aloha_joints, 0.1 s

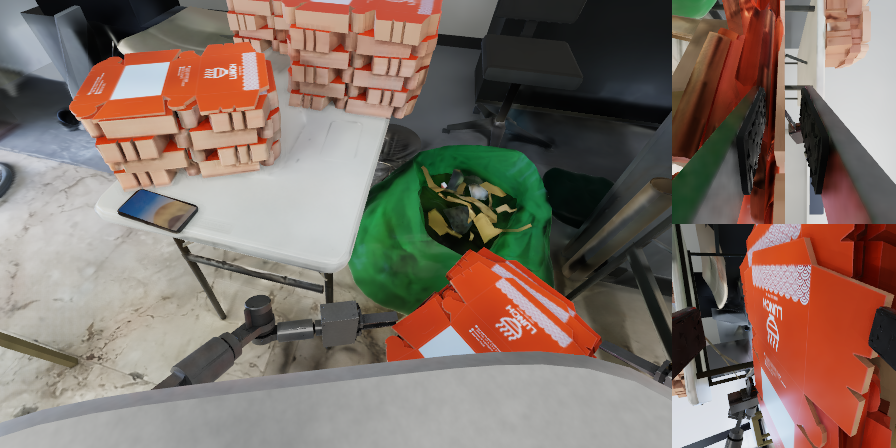R joints 49 -68 -44 -83 115 68 -12, 198 -596 -154, 81 40 -43, -38 -19 -91, 94. L joints -100 -109 122 -45 -99 53 32, 365 -181 -207, 2 -100 -1, -1 -1 100, 19. Torso joints 16. Base. Head -6 50. Camera 60 -9 553, 63 -7 -77, -11 -99 0
[-1.750, -1.907, 2.135, -0.792, -1.722, 0.921, 0.559, 0.20, 0.861, -1.179, -0.772, -1.454, 2.003, 1.193, -0.210, 1.00, 0.016, 0.000, 0.000, 0.000, -0.104, 0.873]

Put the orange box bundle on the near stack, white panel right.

[-1.750, -1.907, 2.132, -0.792, -1.715, 0.921, 0.559, 0.19, 0.897, -1.170, -0.803, -1.479, 1.970, 1.154, -0.162, 1.00, 0.016, 0.000, 0.000, 0.000, -0.104, 0.873]
